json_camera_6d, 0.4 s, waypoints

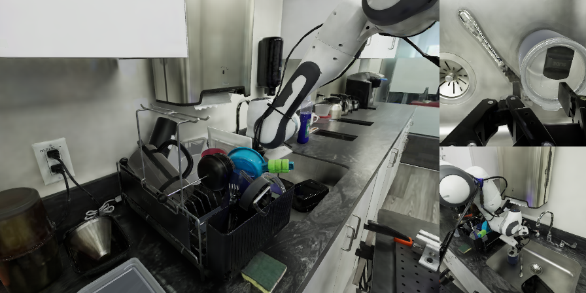R 134 161 886, -1 93 36, -72 25 -65, 43. Camera 448, -1 -94 -35
{"arm": {"position": [0.134, 0.161, 0.886], "rotation": [0.698, 0.265, -0.665, -0.716, 0.247, -0.653], "gripper": 0.043}}

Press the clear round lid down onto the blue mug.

{"arm": {"position": [0.132, 0.160, 0.866], "rotation": [0.698, 0.244, -0.673, -0.716, 0.243, -0.655], "gripper": 0.043}}
